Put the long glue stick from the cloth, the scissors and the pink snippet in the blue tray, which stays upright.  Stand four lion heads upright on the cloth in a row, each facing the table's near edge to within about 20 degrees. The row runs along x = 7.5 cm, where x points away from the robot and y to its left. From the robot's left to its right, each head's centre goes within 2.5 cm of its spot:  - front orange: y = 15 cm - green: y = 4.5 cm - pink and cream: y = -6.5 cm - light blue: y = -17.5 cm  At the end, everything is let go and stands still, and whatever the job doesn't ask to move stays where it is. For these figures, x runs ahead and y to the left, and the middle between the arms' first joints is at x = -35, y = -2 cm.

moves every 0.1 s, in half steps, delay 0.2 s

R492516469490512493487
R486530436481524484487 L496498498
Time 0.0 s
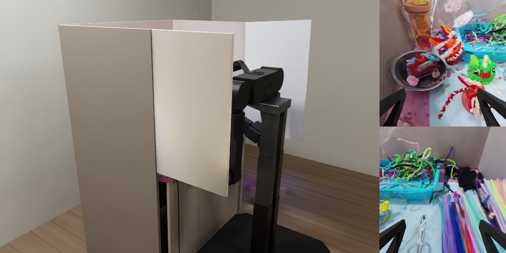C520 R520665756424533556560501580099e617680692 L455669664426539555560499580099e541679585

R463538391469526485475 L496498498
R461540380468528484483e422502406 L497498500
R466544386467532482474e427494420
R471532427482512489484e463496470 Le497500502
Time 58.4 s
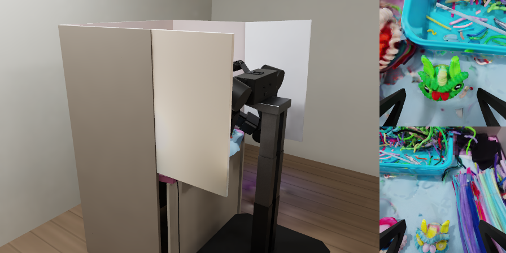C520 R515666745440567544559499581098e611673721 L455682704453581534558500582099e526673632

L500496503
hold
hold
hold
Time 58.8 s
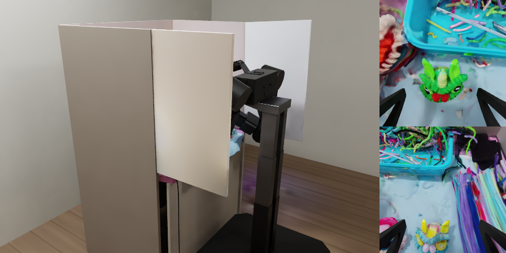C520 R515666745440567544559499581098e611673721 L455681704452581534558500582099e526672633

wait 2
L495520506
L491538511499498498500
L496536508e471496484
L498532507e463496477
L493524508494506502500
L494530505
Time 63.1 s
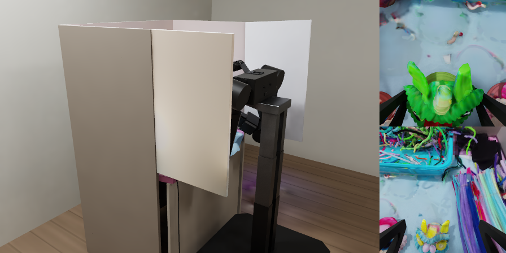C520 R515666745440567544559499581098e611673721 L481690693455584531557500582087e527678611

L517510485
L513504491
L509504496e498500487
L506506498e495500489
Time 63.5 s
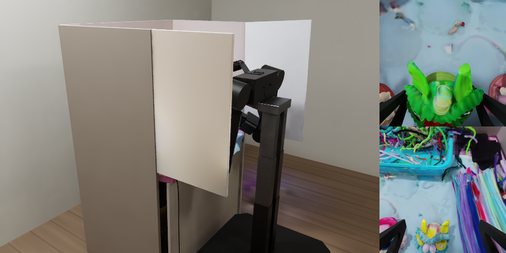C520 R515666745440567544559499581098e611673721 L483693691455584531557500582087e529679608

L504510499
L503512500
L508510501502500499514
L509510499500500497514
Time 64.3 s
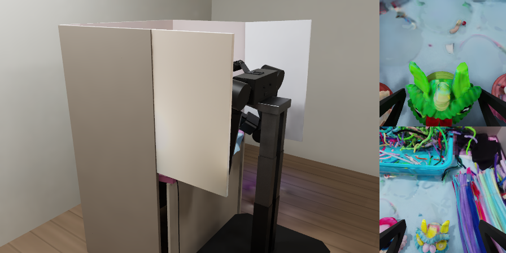C520 R515666745440567544559499581098e611673721 L483694691453582532557500582099e529679606

L506506501
L506504501
L506504501
hold
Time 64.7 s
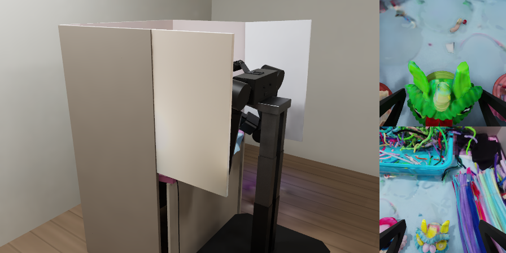C520 R515666745440567544559499581098e611673721 L483694691454583532557500582099e529679606

hold
hold
hold
L508470494502500503500
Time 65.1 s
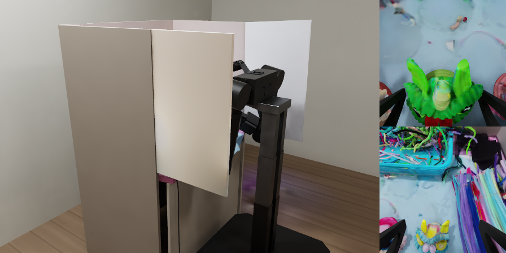C520 R515666745440567544559499581098e611673721 L484695690454583531557501582099e530679606

L518442487505500506500
L510414500513508511495
L496402515517514513495
L456432537511522512491
L423456564510530510491
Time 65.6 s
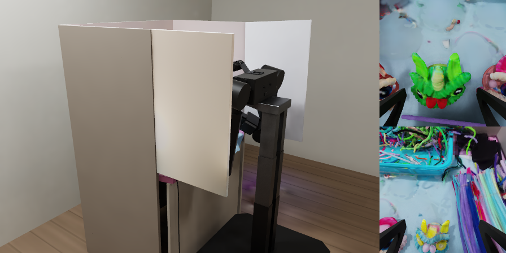C520 R515666745440567544559499581098e611673721 L488686690454582535560500580094e527678606

L398476567505528511491
L399500559500524507491
L416524544490520500491e431466528
L432534535482520493491
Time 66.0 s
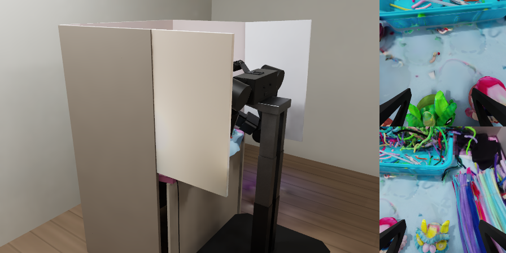C520 R515666745440567544559499581098e611673721 L476681704461577551578498562080e514673610

L452534523482512489491
L461530508481504491491
L480516503488502494491
L486500501496500498491
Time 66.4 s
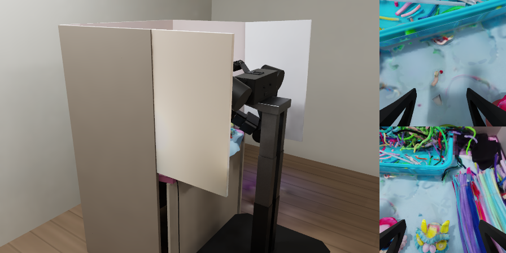C520 R515666745440567544559499581098e611673721 L468689710472585545585500553065e505668615

L491488504503500500491
L489486505504500502491
L490486503501500502493
L490486503
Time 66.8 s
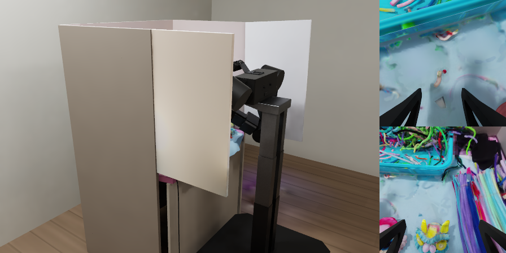C520 R515666745440567544559499581098e611673721 L468691709474587543585500553051e504667616

L491488504
L494494502
hold
hold
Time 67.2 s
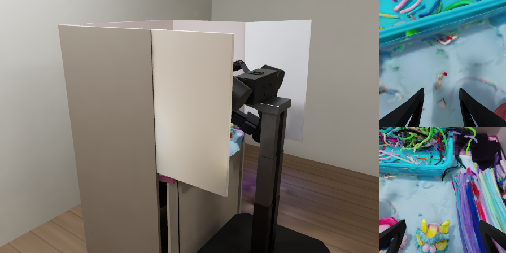C520 R515666745440567544559499581098e611673721 L467689710473586543585500553048e502666617

L495516504490502493495
L493528508479502488495
L490522510484500492500
L499518516487502492500
L513524518486504488500
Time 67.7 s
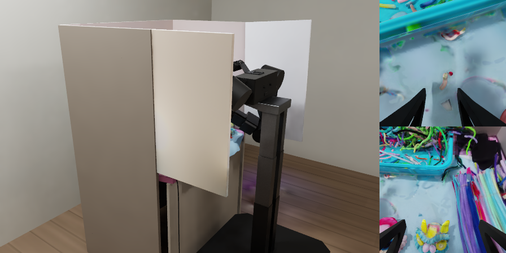C520 R515666745440567544559499581098e611673721 L463692709477591535584501553043e500664619

L509520519487504489500
L506512515491504494500e481478521
L509512513495502496500e484484512
L505512506
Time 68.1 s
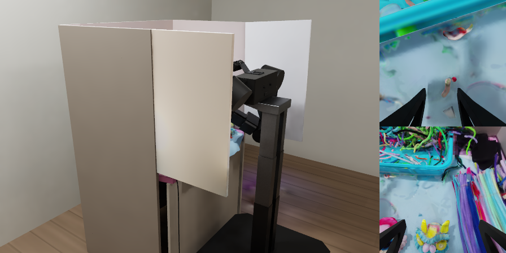C520 R515666745440567544559499581098e611673721 L464696711484595528586499552043e498662623

L499514498
L502514499
L502514499
L504514499
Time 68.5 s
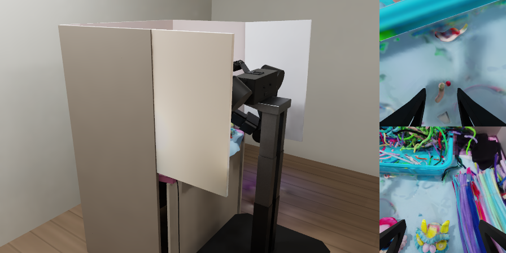C520 R515666745440567544559499581098e611673721 L465698712484595527586500551043e496660624

L503514498497502500495e490494497
L505514496497502500495e490494497
L504514495496502501490
L506510498497500500490
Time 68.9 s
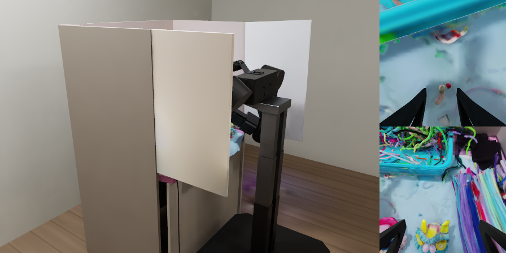C520 R515666745440567544559499581098e611673721 L464698712484595527586500551038e495660624

L509512499497500500490
L510510500499502498490
L507508500499502498490
L507508500499500498490
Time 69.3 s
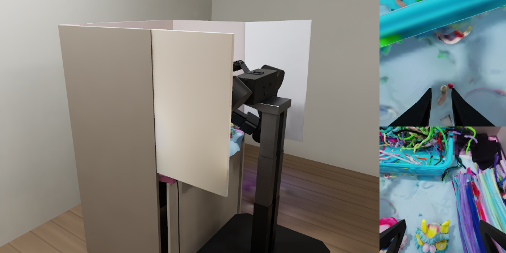C520 R515666745440567544559499581098e611673721 L464698712484595527586500551023e494659624

L506508498499500498491
L505508496499500498492
L503508498499498498494
L503508498499498498495
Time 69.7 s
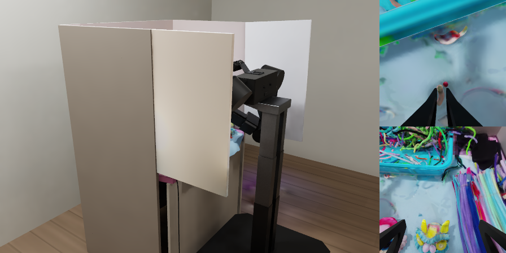C520 R515666745440567544559499581098e611673721 L464698713484595527587500550012e494659624

L502508496499498498495
L502508496499500498505
L503508498
L502508496
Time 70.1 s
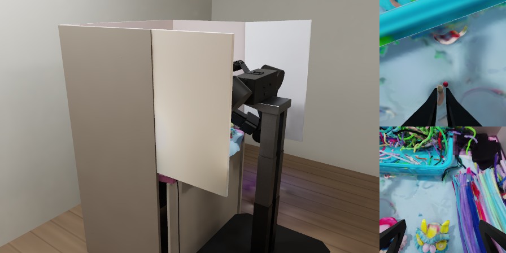C520 R515666745440567544559499581098e611673721 L464698713484595527586500550012e494659624

L502508496
L502508496
L502508496
L502508496
L502508496
L502480496509498506500
L502454499518496511500
L502424499530498518500
L498400504538498522500
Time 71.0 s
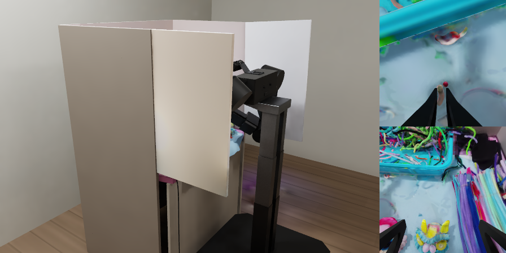C520 R515666745440567544559499581098e611673721 L465696712482594530586500551012e495660623

L488396511539496523500
L483406515539496523500
L470436530521492509500
L458458538505488496500
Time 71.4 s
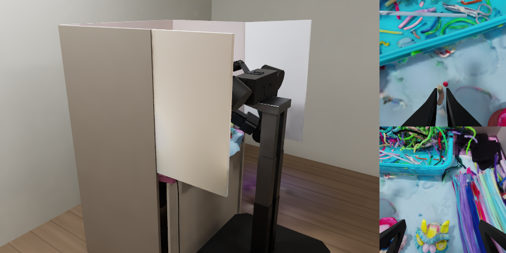C520 R515666745440567544559499581098e611673721 L464680716469580551585500552012e496661619

L451468545500488493500
L453466561504488495500
L455486560504486492500
L452500560502486489500
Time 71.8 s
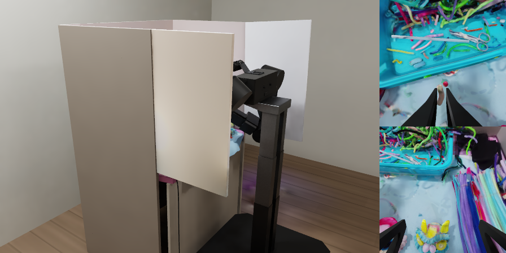C520 R515666745440567544559499581098e611673721 L456675723467580550581498558012e494657626

L467496539501492492500
L463490542506490498500
L457494549513486501500
L456498562512484499500
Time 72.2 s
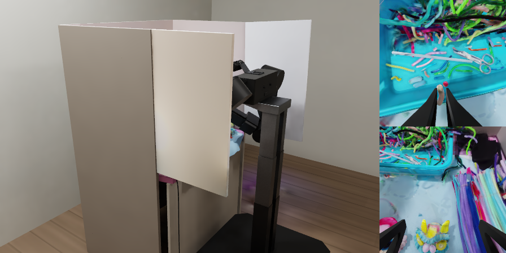C520 R515666745440567544559499581098e611673721 L447676731465580549577495563012e491650637

L475490543508490497500
L479512533505494496500e490464534
L474530529506492498500e491464531
L480532517497494500500
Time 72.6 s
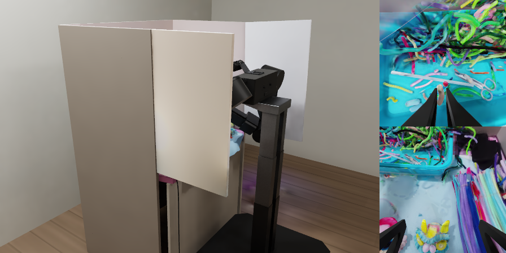C520 R515666745440567544559499581098e611673721 L441676741462576553572489568012e491644644

L497524517
L503520518
L503526510
L503518510
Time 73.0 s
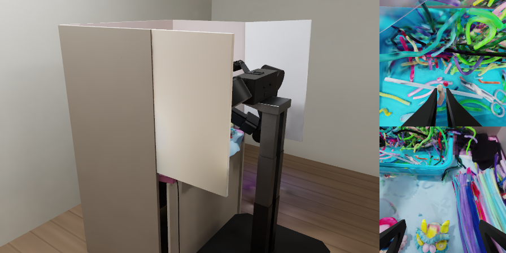C520 R515666745440567544559499581098e611673721 L437684742460577550570491570012e490641648

L503508510
L503500515
L502498516
L503496515
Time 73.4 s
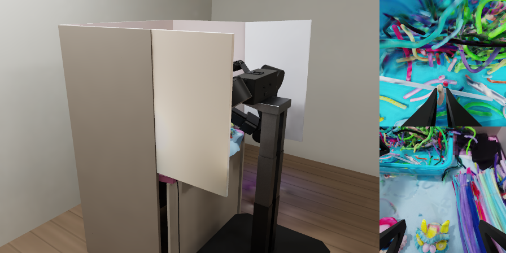C520 R515666745440567544559499581098e611673721 L437689741460577549570491571012e490640649

L505498514
L503500515e494482509
L503498515e493482510
L496490508499502506514
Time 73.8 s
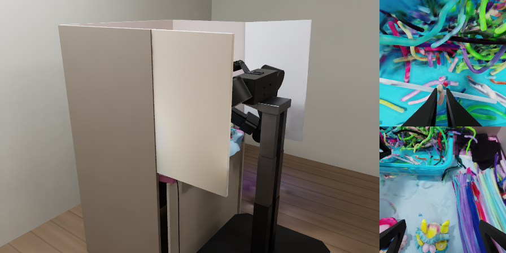C520 R515666745440567544559499581098e611673721 L438692742462577551569487571012e490639650

L498488507501500502512
L499490506503500500508
L499488506
L499490506
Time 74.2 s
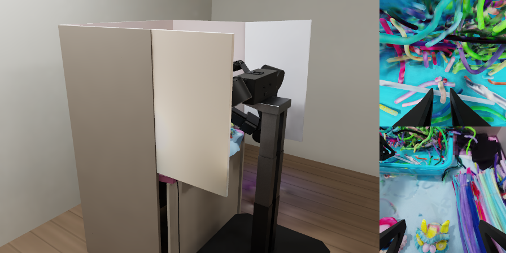C520 R515666745440567544559499581098e611673721 L438692743461577550570489570022e489638651

L499488506
L499490506
L499492506
L501492504
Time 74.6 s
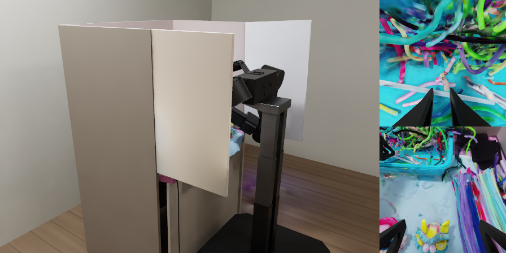C520 R515666745440567544559499581098e611673721 L437692743461577550570489570022e489638651

L501492504
L502492506
L501494504
L501496504
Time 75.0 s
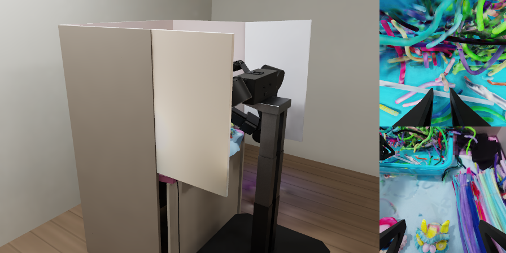C520 R515666745440567544559499581098e611673721 L437692743461577551570489570022e489638651

L500496503
hold
hold
hold
hold
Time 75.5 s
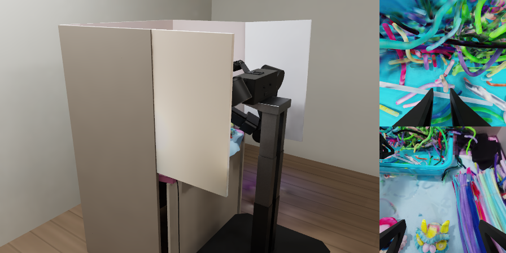C520 R515666745440567544559499581098e611673721 L437691743461577551570489570022e489638650

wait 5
L510468493
L518434487
L540410476508502511518
L551428445506500515518
L578450433507504517530
L590450437509504519521
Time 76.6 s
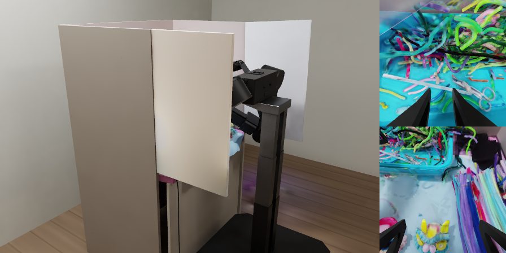C520 R515666745440567544559499581098e611673721 L444675739458575551569490572038e491645643

L594440442509504519531
L592438440509506519521
L588456441507506517533
L586476437503504515523
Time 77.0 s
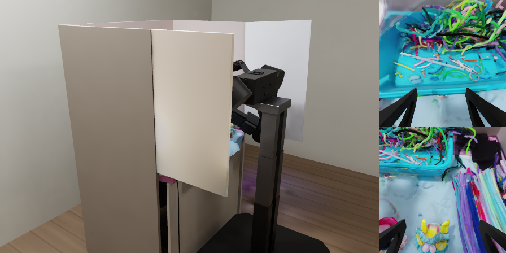C520 R515666745440567544559499581098e611673721 L460664727449568553570496572077e495656631

L554516463495504504513
L523542488492504493500
L498540494492500493500
L494534492492498496500
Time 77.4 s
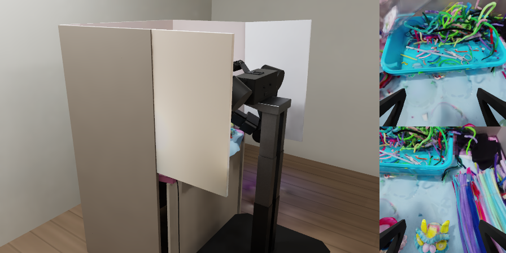C520 R515666745440567544559499581098e611673721 L471662721447564555571498570099e498661625

L497524492493500498500
L497522492493500498500
L498522494
L498522494
L495516494
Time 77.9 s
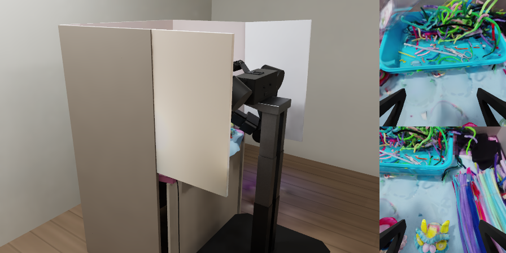C520 R515666745440567544559499581098e611673721 L470663721447566554571499571099e498661625

L496510495
L496508495
L498506497
L500504497
